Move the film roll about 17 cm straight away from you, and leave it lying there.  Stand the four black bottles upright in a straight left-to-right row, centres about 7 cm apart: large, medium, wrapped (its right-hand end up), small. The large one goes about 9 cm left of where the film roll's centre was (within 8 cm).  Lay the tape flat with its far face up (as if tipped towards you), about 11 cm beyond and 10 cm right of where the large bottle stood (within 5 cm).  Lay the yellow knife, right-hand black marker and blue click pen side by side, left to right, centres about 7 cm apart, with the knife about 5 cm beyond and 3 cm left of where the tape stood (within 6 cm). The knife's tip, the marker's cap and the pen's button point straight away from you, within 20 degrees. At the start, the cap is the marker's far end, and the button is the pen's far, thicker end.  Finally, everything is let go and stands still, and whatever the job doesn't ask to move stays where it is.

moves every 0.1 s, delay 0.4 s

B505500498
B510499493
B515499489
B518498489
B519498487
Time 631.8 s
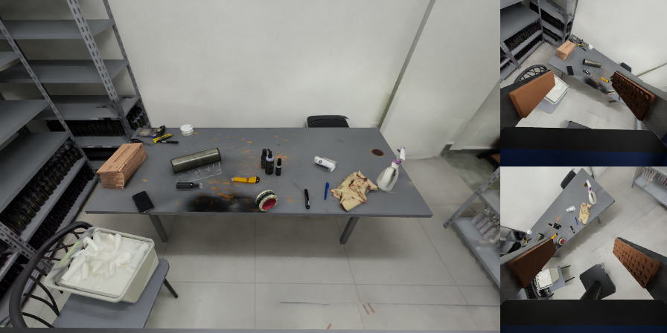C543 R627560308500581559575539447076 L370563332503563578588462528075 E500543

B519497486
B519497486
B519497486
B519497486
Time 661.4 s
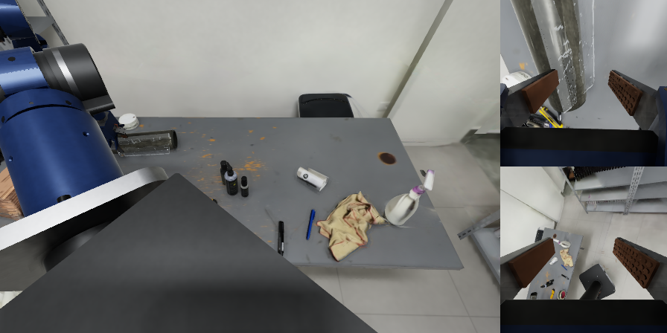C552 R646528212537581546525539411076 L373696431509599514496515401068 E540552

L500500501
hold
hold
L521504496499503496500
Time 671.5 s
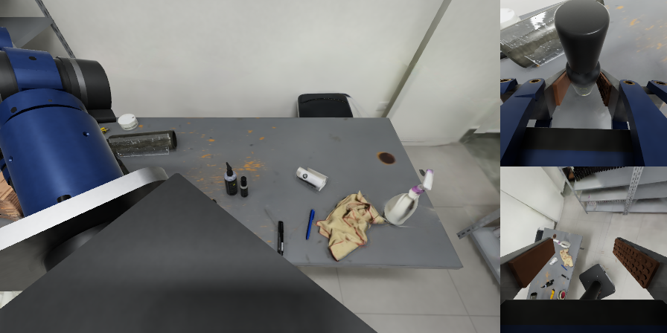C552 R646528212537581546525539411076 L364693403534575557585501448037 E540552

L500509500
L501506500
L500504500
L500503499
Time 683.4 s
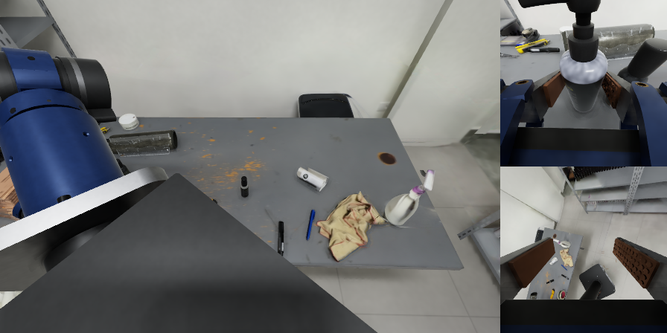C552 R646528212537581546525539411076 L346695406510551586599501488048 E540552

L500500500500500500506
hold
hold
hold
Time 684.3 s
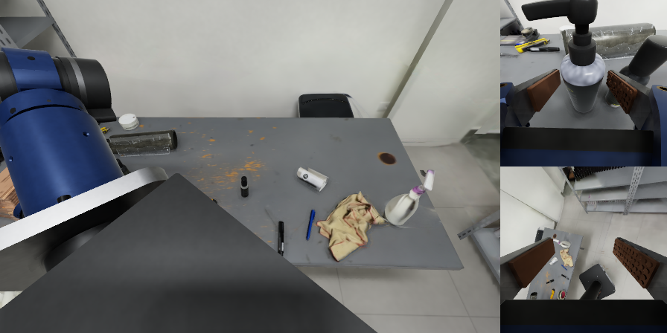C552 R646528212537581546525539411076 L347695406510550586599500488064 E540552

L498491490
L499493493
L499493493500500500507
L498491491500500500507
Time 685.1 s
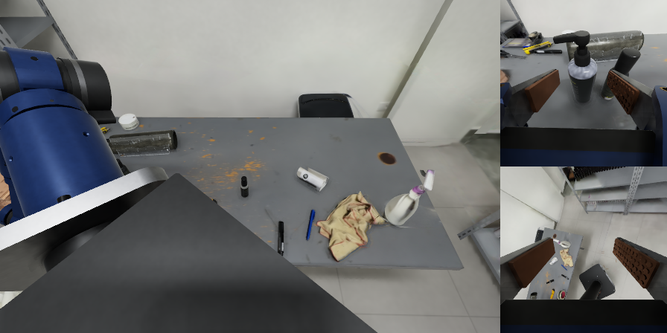C552 R646528212537581546525539411076 L345688397510550586599500488069 E540552

hold
L501501500499500500500
L503506500495501499500
L506512500489503497500
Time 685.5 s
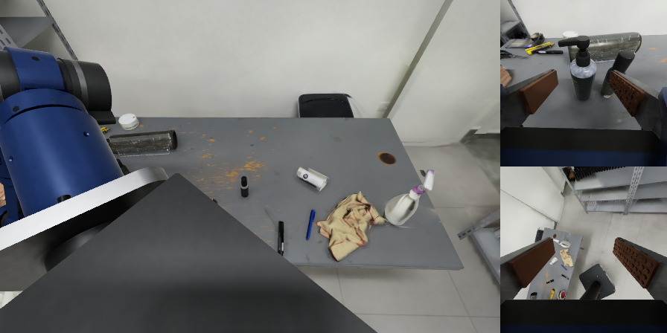C552 R646528212537581546525539411076 L345687396510550586599500488069 E540552

L507515498484503496500
L507515495481503498500
L505513490478504499500
L500509483476504501500
L493504478475503505500
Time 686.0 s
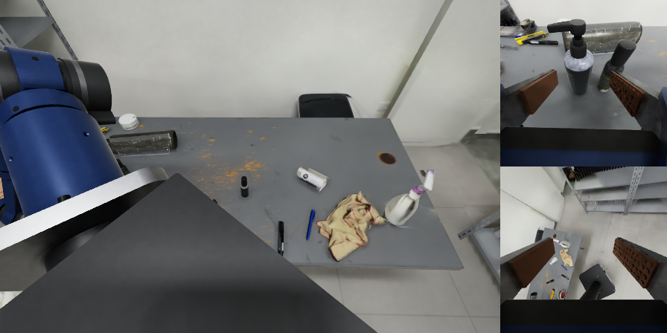C552 R646528212537581546525539411076 L348692395515563576599494486069 E540552

L487497475476502508500
L480489473477502510500
L474482474479502512500
L470476478483503514500
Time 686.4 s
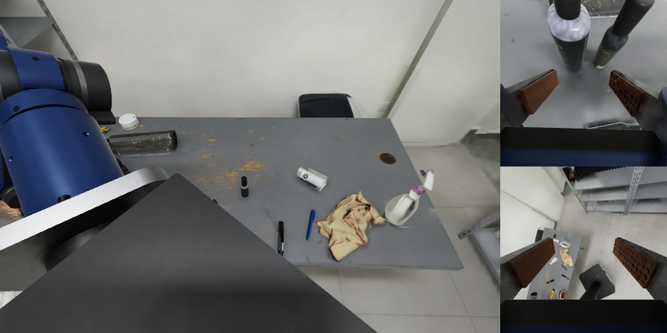C552 R646528212537581546525539411076 L348698386516587546598490485069 E540552

L471474483486502514500
L474475488489501512500
L480479492493502509500
L488487496497501506500
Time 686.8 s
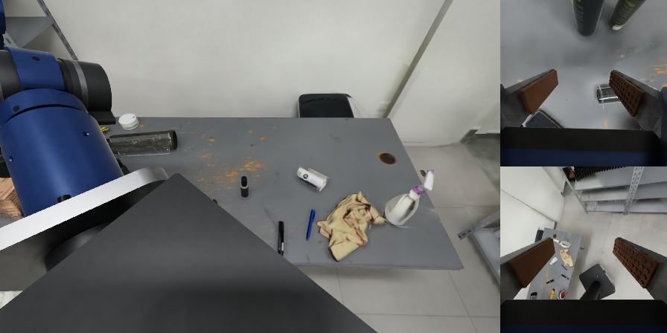C552 R646528212537581546525539411076 L337692374499599515599504483069 E540552

L496496500
hold
hold
hold
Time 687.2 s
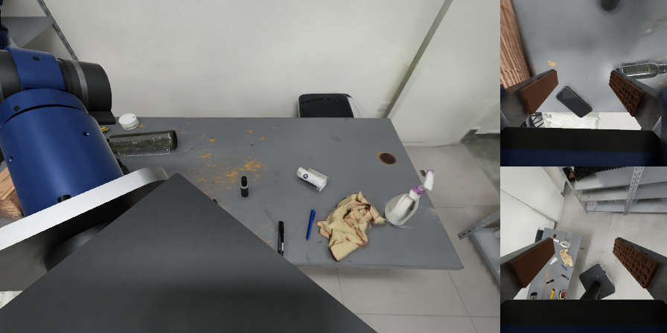C552 R646528212537581546525539411076 L328683369484599504597516481069 E540552

hold
L501502497499501500500
L505507489496504501500
L510514479492507501500
L516521472489511502500
L520524467487515503500
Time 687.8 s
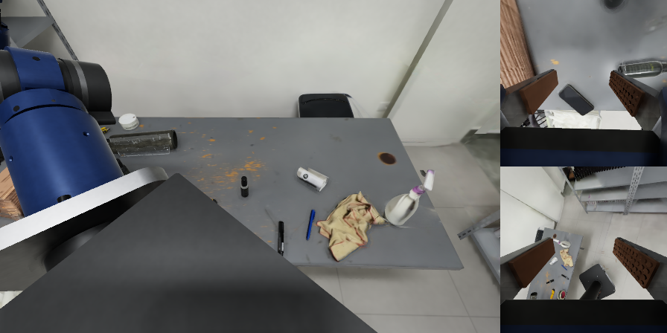C552 R646528212537581546525539411076 L328683369484599503597516481069 E540552

L525524466486518502500
L527523469485521502500
L529522474485524502500
L530519483487527502500
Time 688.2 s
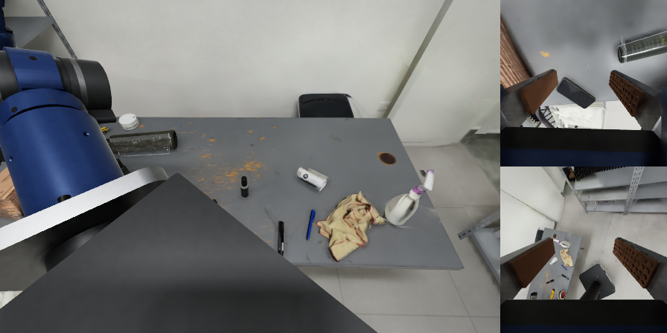C552 R646528212537581546525539411076 L332691357479597490591516462069 E540552

L530516492489529502500
L531514502490531502500
L533512511493529502500
L534509519496528502500
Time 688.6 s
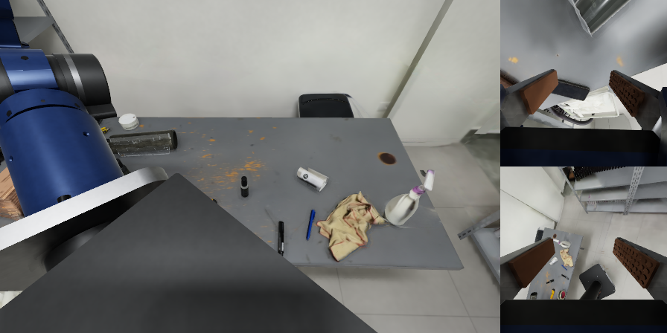C552 R646528212537581546525539411076 L343700346468592478569508428069 E540552

L533505523498526502500
L531503524499522502500
L528502522500518501500
L522501517501513500500
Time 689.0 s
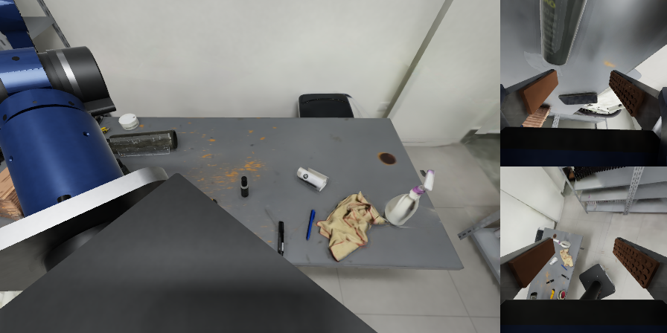C552 R645528212537581546525539411076 L355704350454588486530500404069 E540552

L513500510501507501500
L505500504
hold
hold
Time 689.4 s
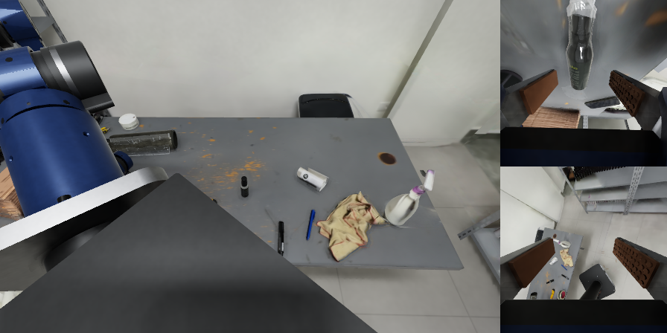C552 R645528212537581546525539411076 L367705359450586499502500400069 E540552

hold
hold
L497505499
L494510499
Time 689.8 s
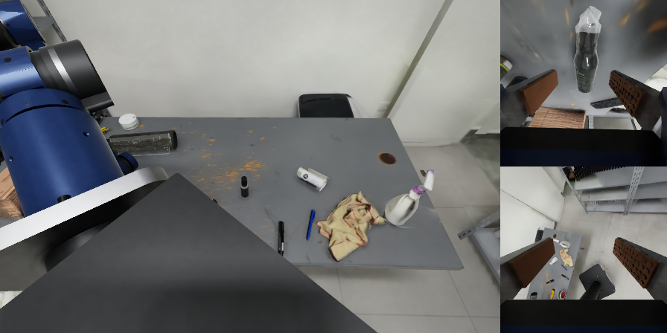C552 R645528212537581546525539411076 L368705360449586501500501400069 E540552

L493511498
L493512498
L493512498499500500500
L493512498
L494511498
L495509498
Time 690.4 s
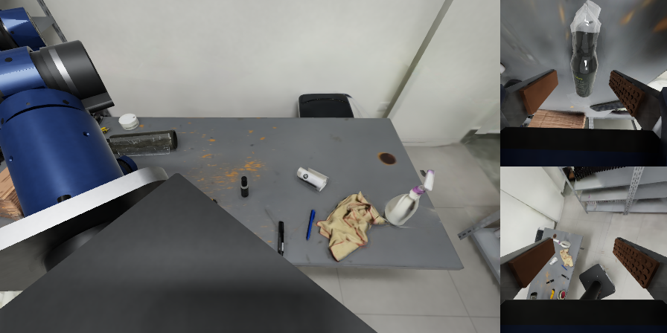C552 R645528212537581546525539411076 L366710359450586501499500400069 E540552

L496506499
L497505500
L498503500500500499460
L499501499500500499460
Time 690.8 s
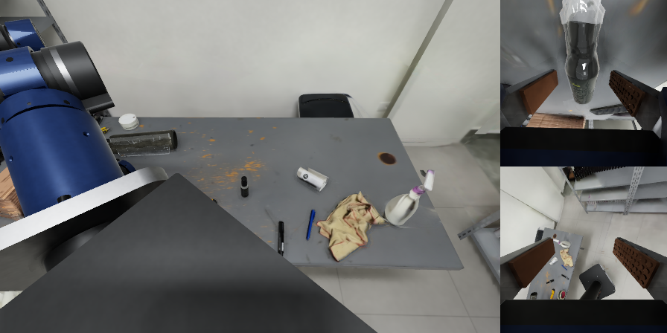C552 R645528212537581546525539411076 L363714359450586500499500400069 E540552

L499499500500500500460
L500499500500500500461
L500500500500500500462
L500500500500500500463
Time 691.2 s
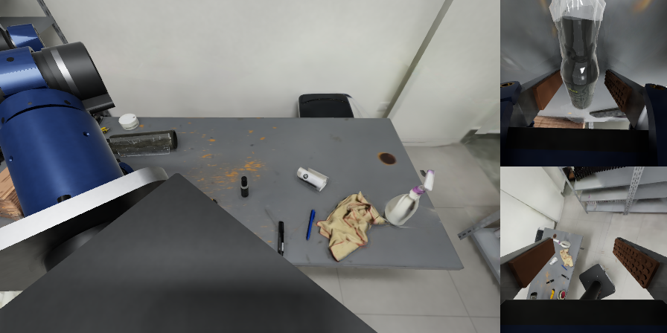C552 R645528212537581546525539411076 L363716358451587500499499400040 E540552

L500500500500500500463
L500494500
L500488500
L500486500
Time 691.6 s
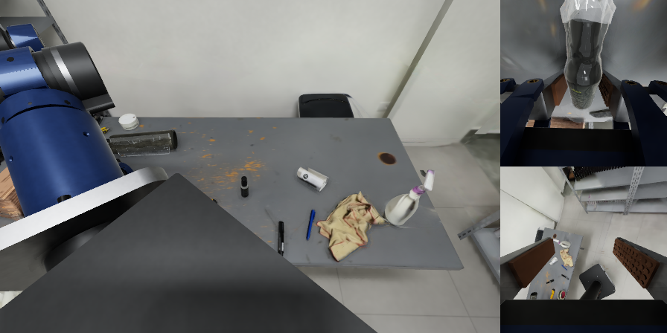C552 R645528212537581546525539411076 L363716358451587500499499400039 E540552

L499486501
L499486501
L500486501
L500488500
L499494500
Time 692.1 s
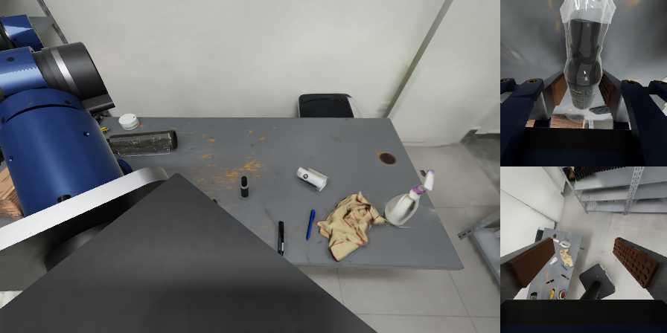C552 R645528212537581546525539411076 L363711358450587500499499400039 E540552

L499498501
hold
hold
hold
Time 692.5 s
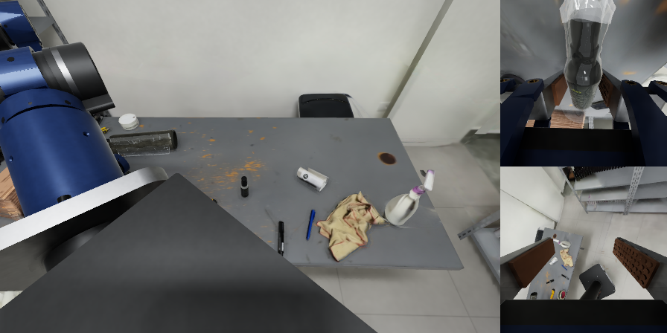C552 R645528212537581546525539411076 L363706358450587500499499400038 E540552

L502500502
L509502509500504498490
L519504518499510494490
L527504525499514492490
L535502531499518491490
L543501534498522489490
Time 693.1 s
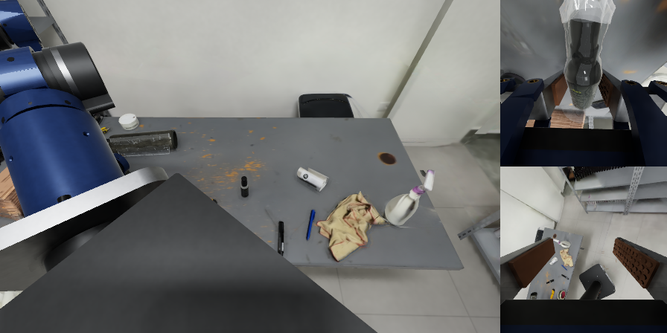C552 R645528212537581546525539411076 L364707360451587501497499400038 E540552

L549499536498525488490
L553495534499529488490
L557491531499533488490
L558487526498536490490
